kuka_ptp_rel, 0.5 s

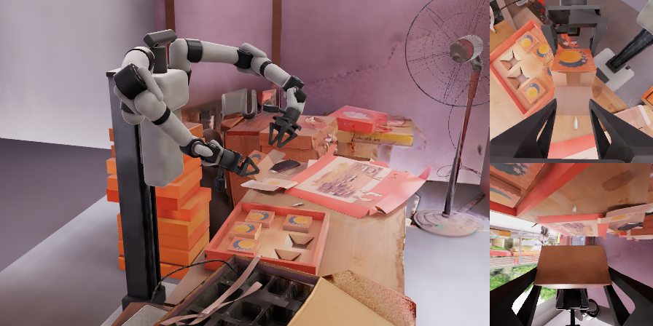R joints -82 62 -116 -116 -120 20 -8, 353 -67 191, 58 66 -47, -77 63 -7, 79. L joints -75 42 -72 -87 28 -13 -76, 417 19 260, -33 -52 -79, -77 63 -9, 49. Camera 906 -1661 824, -32 88 -34, 94 34 0

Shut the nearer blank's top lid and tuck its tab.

R: GRIP(76.1)
L: PTP_REL {A1 1.83, A2 -0.72, A3 2.24, A4 5.13, A5 -0.75, A6 -3.38, A7 -3.16}
L: GRIP(48.3)
